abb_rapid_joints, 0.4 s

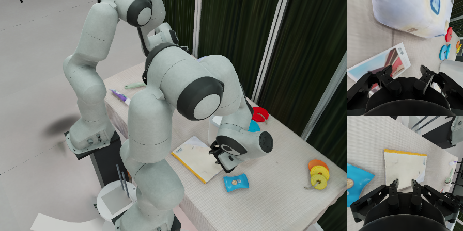R joints 0 3 -4 -157 53 139 75, 338 -191 63, -8 53 -84, -13 83 54, 40. L joints -1 29 16 -124 -60 129 10, 523 286 31, 8 -57 -82, 10 -81 57, 85. Camera -205 -661 1092, 38 55 -74, 83 -56 1
T_ROB_R: MoveAbsJ [0.5,3.0,-4.0,-157.2,53.5,138.5,74.7], vmax, fine, tool0;
T_ROB_R: g_MoveTo 40.2;
T_ROB_L: MoveAbsJ [-0.6,29.1,15.8,-123.9,-59.6,128.7,9.6], vmax, fine, tool0;
T_ROB_L: g_MoveTo 84.9;

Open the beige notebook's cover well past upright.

T_ROB_R: MoveAbsJ [-0.2,5.5,-5.0,-155.7,53.0,138.3,73.1], vmax, fine, tool0;
T_ROB_R: g_MoveTo 40.3;
T_ROB_L: MoveAbsJ [1.4,31.2,16.9,-120.5,-57.6,126.2,9.6], vmax, fine, tool0;
T_ROB_L: g_MoveTo 85.0;
